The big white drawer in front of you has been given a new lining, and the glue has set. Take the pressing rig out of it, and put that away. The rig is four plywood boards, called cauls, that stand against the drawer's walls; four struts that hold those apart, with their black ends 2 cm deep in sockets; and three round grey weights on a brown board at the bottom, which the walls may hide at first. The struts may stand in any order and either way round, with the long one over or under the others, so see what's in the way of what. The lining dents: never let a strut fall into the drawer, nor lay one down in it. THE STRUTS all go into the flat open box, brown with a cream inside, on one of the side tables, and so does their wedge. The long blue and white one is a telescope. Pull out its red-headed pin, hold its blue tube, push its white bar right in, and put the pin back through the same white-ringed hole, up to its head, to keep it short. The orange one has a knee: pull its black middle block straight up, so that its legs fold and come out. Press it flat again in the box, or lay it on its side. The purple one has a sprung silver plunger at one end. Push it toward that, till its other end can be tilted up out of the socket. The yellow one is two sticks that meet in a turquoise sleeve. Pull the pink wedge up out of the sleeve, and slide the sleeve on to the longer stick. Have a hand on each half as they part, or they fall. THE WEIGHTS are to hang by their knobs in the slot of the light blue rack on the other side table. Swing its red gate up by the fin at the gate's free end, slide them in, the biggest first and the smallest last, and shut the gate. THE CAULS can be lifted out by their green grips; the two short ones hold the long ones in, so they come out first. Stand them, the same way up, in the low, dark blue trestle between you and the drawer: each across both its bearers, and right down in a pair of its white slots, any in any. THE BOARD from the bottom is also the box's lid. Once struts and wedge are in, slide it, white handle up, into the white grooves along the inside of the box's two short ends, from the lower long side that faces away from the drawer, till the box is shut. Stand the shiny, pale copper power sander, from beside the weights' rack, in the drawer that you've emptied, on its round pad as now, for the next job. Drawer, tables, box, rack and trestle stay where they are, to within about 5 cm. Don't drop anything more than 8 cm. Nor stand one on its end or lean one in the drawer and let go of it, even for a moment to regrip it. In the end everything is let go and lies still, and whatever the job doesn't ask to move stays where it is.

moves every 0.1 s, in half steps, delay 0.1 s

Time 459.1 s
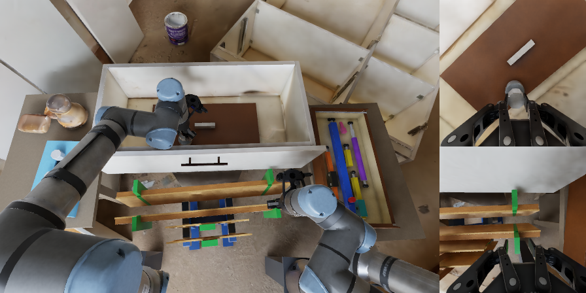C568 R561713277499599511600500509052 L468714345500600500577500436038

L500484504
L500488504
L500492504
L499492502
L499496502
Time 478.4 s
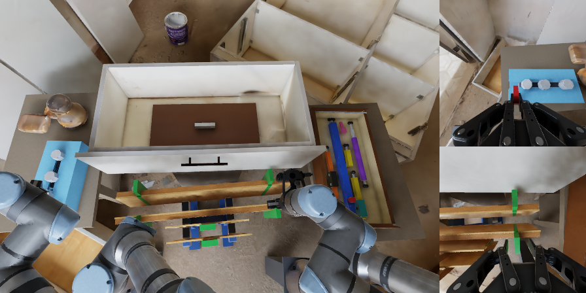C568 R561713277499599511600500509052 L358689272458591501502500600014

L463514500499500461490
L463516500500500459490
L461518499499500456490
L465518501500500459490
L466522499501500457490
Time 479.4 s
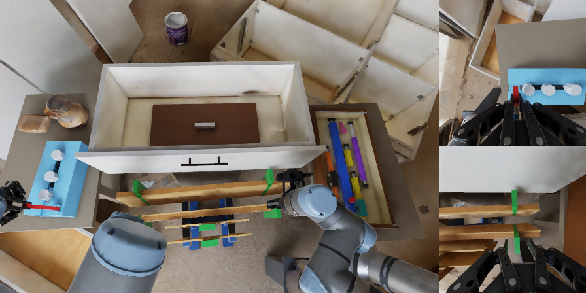C568 R561713277499599511600500509052 L348694272499600500502500600014

L474532500499500456490
L478536500499500456490
L481534499499500461490
L483538499500500459490
L483540499501500457490
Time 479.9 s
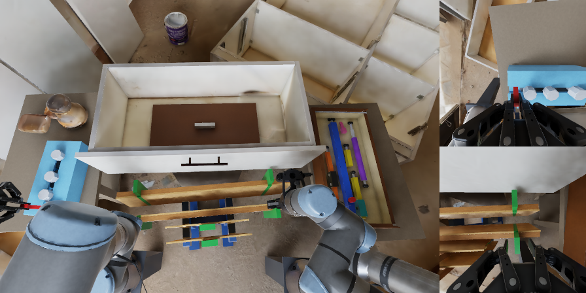C568 R561713277499599511600500509052 L344699272521598499502500600014

L485538500500500459490
L487532499499500465490
L492526499499500471490
L494522500498500478490
L496518498499500480490
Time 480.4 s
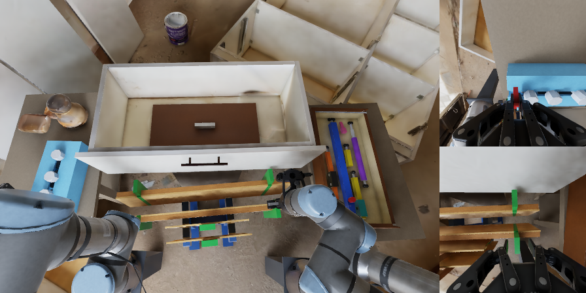C568 R561713277499599511600500509052 L341704272541591499502500600014

L496518498501500483490
L496516498501500483490
L498512499501500487514
L498508499499500491510
L500506500500500496510
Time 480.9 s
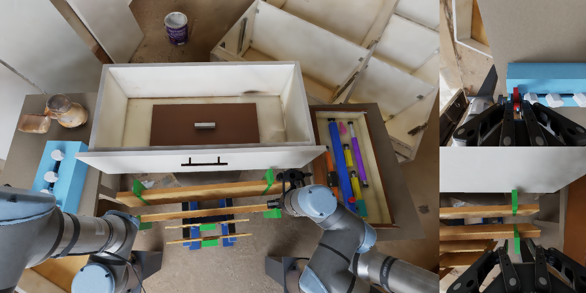C568 R561713277499599511600500509052 L341706272549587499502500600014

L500504500499500497510
L498502499500500500506
hold
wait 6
L496490500
L489480500
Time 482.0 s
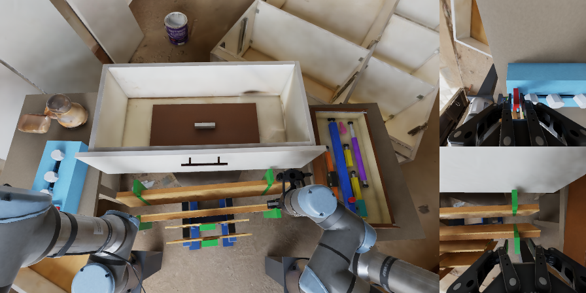C568 R561713277499599511600500509052 L340707272550586499502500600024

L485470500
L478462500
L476458501500500500540
L476458501500500500540
L476458501501500498540
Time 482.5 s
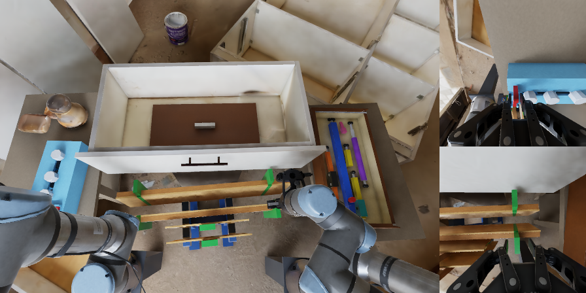C568 R561713277499599511600500509052 L338703272550587499502500600024

L480468501501500498540
L487478501501500498540
L491488501500500500536
L496494500500500500524
L497498501500500500524
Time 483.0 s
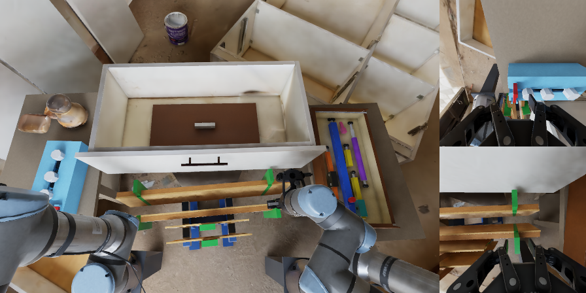C568 R561713277499599511600500509052 L335698272550586499502500600064

L500500500498500499514
hold
hold
hold
hold
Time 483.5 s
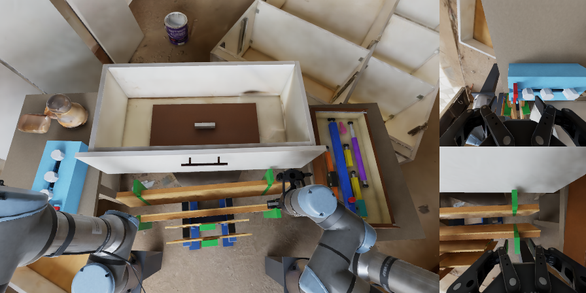C568 R561713277499599511600500509052 L335698272550586499502500600088

hold
hold
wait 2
L506510500502500501460
L514520502502500501460
L521528502502500501460
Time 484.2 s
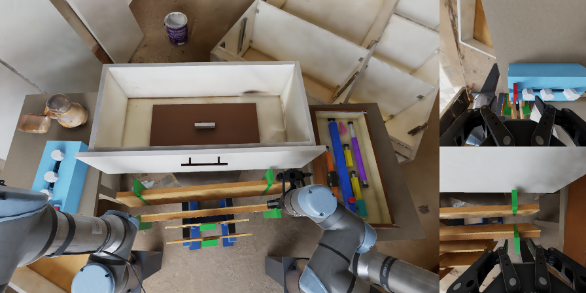C568 R561713277499599511600500509052 L335698272550586499502500600088

L521526502
L523528501500500500460
L523530501500500500473
L525532502500500500485
L523528501500500500485
